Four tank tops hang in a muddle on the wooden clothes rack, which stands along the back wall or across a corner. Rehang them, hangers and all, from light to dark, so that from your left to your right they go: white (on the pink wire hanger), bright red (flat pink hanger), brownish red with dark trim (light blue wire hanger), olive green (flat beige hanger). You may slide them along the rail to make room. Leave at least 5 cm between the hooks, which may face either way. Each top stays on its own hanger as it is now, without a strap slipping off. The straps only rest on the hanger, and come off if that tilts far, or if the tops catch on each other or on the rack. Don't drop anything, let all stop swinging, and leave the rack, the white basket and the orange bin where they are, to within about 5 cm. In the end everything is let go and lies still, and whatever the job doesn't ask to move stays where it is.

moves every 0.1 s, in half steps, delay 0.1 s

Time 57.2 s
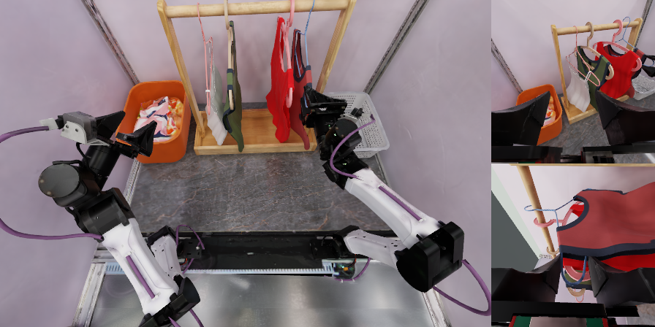C560 R542614379497483599501599517048 L430594340533476591594506467085

R506524515
R506528515
R506532515
R506532515
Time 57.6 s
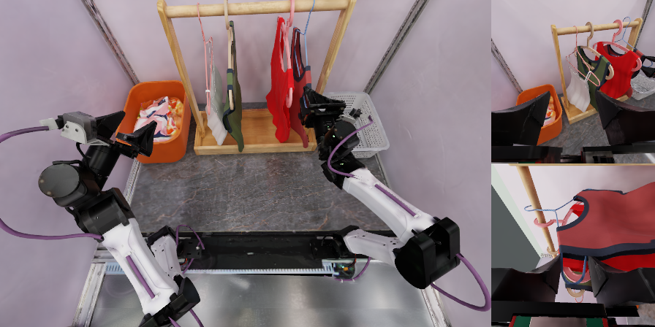C560 R541615380497481598500598519048 L430594340533476591594506467085

R508536514
R508542514
R507544512496502500490
R508542514493504499490
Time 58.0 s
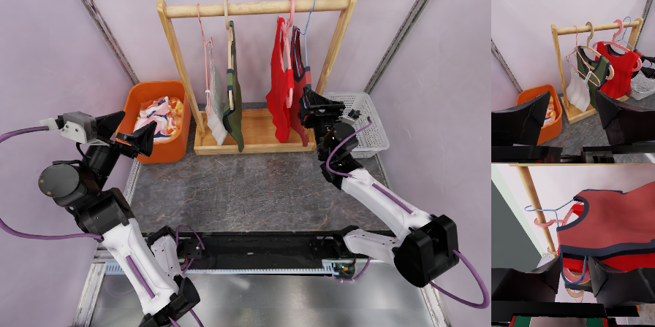C560 R541616380497479598499598521048 L430594340533476591594506467085

R506540515493504499490
R506540515490504499490
R508540514490504499490
R508538514490504499490
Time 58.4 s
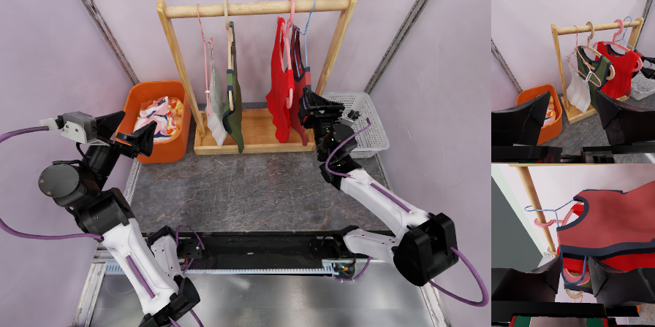C560 R541616380497478597498597522048 L430594340533476591594506467085

R508538514490504499490
R508538514490504499490
R508538514490504499490
R508538514490504499490
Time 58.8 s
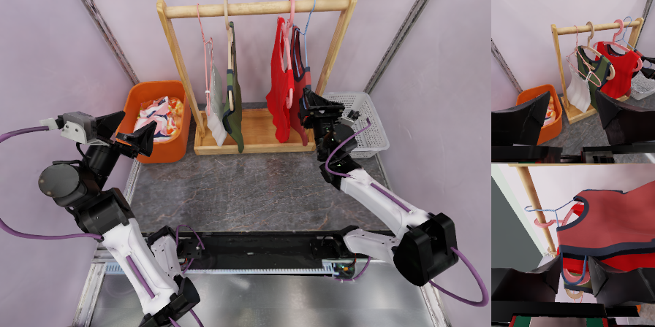C560 R541616380497478597498597522048 L430594340533476591594506467085

R508538514490504499490
R508538514490504499490
R508538514490504499490
R508538514490504499490
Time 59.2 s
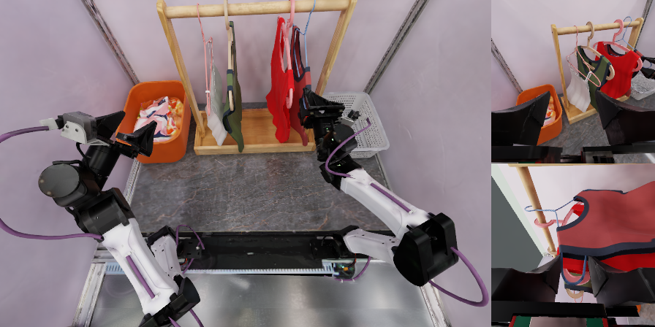C560 R541616380497478597498597522048 L430594340533476591594506467085

R508538514490504499490
R507538512490504499490
R508538514490504499490
R508538514490504499490
R507538512490504499490
R507538512490504499490
R508532514490504499490
R507526512490504499490
R509518511490504499490
R509510513490504499490
R509504513490504499490
R511500512490504499490
R510502510490504499490
R509502509493502499490
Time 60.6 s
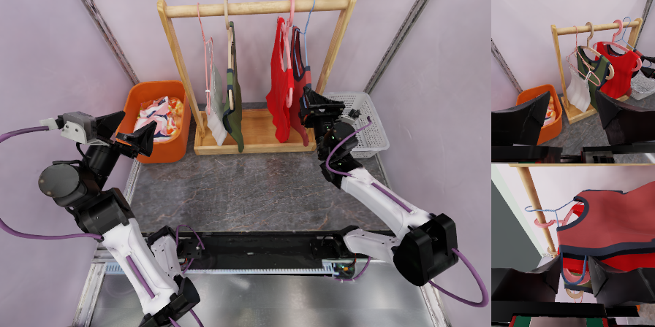C560 R542616381497479598499598521048 L430594340533476591594506467085

R509502509493504499490
R509502509
R509502509
R510498506
